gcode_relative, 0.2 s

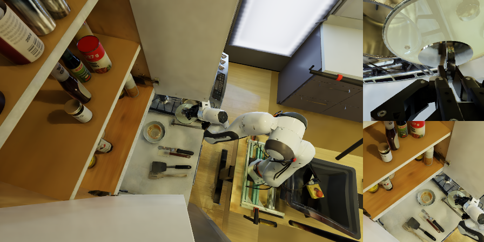R 597 -258 230, 65 -28 -71, 40 92 0, 14. Camera 506 251 1352, 9 -35 -93, -97 -25 0

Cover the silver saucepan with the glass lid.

G91 G1 X-2.5 Y-24.7 Z-0.5 A0.0 B0.0 C-1.9 S0.1
